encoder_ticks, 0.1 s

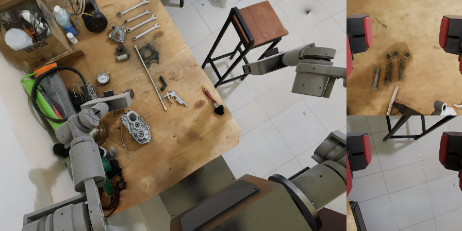R joints 53 65 121 102 110 -63 -118, 439 -497 227, 26 -30 -92, -23 -94 24, 106. L joints -40 109 96 -67 -32 -40 -157, 676 139 76, 40 -16 -90, -34 -94 1, 104. Camera 292 40 1056, 15 -9 -98, -49 -87 1
2655,2784,3421,3210,3303,1337,705,106,1591,3284,3145,1288,1685,1589,266,104

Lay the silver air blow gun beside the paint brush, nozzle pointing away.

2655,2784,3421,3210,3303,1337,705,106,1582,3284,3144,1285,1687,1584,266,106
